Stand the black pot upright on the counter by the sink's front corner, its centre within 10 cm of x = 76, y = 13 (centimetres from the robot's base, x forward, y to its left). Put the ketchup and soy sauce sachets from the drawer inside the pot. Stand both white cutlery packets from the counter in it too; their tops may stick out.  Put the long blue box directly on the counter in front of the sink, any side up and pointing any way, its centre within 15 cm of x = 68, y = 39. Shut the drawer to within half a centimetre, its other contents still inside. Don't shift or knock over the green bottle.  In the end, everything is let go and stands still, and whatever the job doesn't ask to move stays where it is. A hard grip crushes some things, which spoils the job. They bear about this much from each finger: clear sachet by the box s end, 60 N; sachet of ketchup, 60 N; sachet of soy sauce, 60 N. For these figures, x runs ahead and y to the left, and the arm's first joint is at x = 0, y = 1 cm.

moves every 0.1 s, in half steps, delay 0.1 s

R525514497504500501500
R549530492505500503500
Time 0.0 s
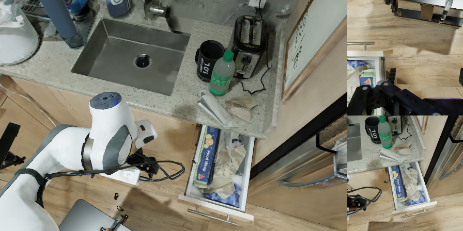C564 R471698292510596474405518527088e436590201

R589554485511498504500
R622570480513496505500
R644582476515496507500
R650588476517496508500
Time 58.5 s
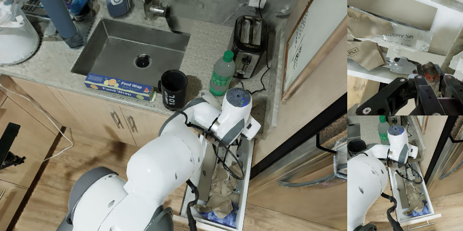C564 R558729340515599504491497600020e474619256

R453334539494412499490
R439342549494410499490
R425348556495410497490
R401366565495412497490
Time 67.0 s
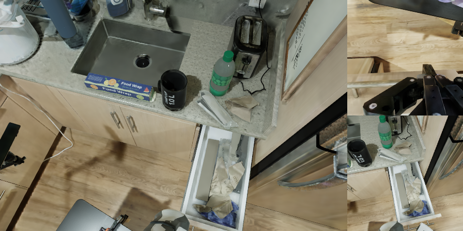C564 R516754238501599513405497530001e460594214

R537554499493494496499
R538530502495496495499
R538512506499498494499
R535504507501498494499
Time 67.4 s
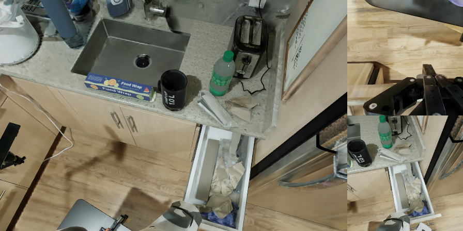C564 R516762237500600510404497528001e468598225

R531500506501498494499
R528502504
R516504501
R508504502
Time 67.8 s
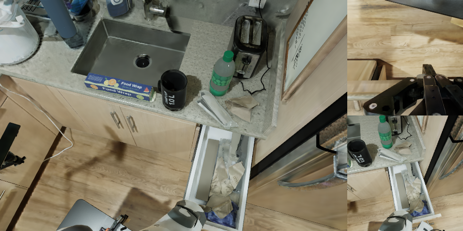C564 R520762237502599511404499527001e469599226

R500504500
hold
hold
hold
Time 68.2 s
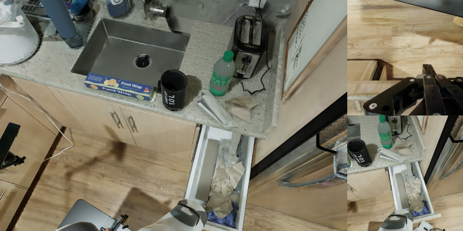C564 R521763237503599510404500527001e470600227

hold
R503498517
R508498532
R512498549
R513500564502502500499
R517504585506502499499
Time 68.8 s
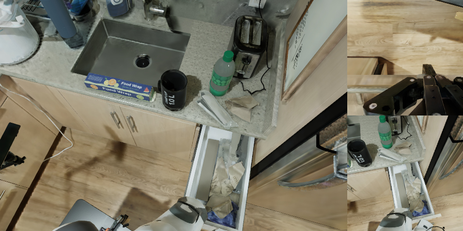C564 R522762241504599511404501527001e470600228

R523506605510502500499
R531504627516502499499
R536504642519500498499
R541504659523500497499
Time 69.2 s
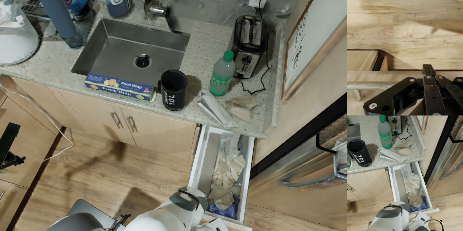C564 R525762252505599514404501527001e471602232

R545506670525498497499
R550506684529498496499
R555506691529498496499
R556506697531498496499
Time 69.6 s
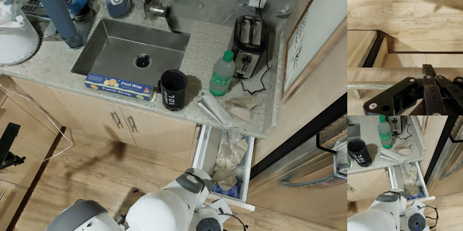C564 R530763273509597524404502528001e474606238

R557506701531498496499
R559506702534498495499
R558508704534498495499
R559506700531498496499
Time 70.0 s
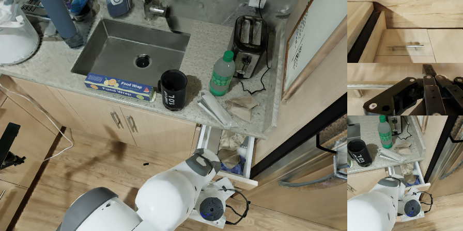C564 R537763297512592536404502528001e478613245

R558506696529496496499
R555504679525496497499
R550502663519498498499
R546502652513498498499
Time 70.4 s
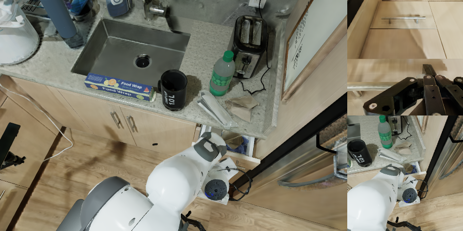C564 R544764321514587547404501527001e482621252

R542500645508500500499
R537498630
R532498613
R525498589
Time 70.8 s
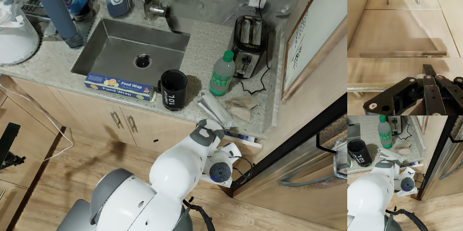C564 R549764337514586550404500527001e483628258

R519498567
R514498554
R513498548
R511496545
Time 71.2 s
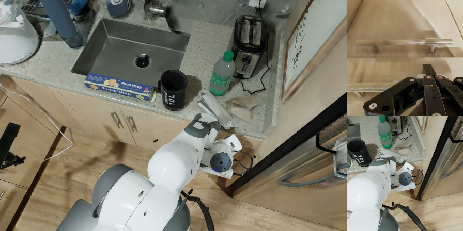C564 R551765345515585550404501528001e482633261

R511494547
R508494542
R505492536
R502492531
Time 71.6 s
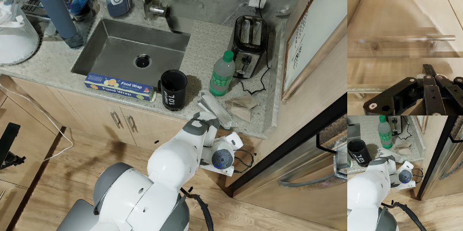C564 R552765347515585550404501528001e482634263

R501492527
R501492525
R501492525
R501492523
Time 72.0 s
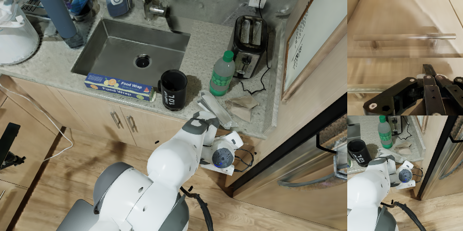C564 R553765348515585550404501528001e481635263

R500492518
R499494514
R498494508
R499496504
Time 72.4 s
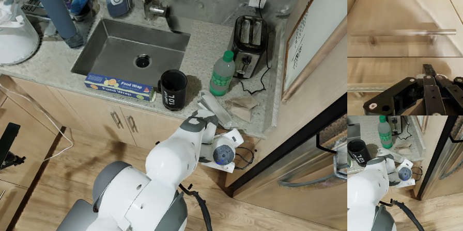C564 R553765350514585550404500527001e481636264

R499496504
R500496502
R500496502
R500496502
R500496502
R500496502
R500496502
R500496502
R500496502
R492484478493500503499
R485472454487500503499
R478444438482516511514
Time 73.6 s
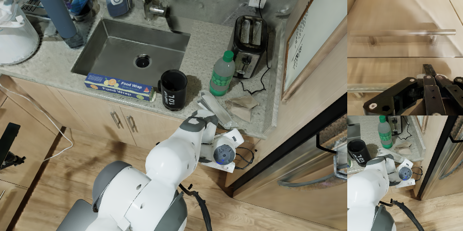C564 R553765350514586549404500527001e480635264

R473420423476532516506
R465400430480552520517
R463414441484548517509
R462422437485558522511
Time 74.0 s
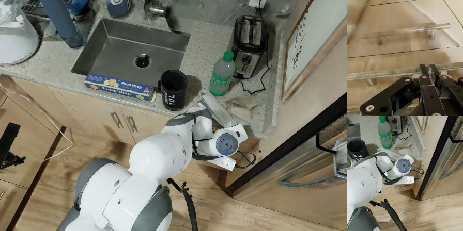C564 R553753348515590541409497541015e472629265

R467458430486548520500
R500500500500500500500
R500500500500500500500
hold
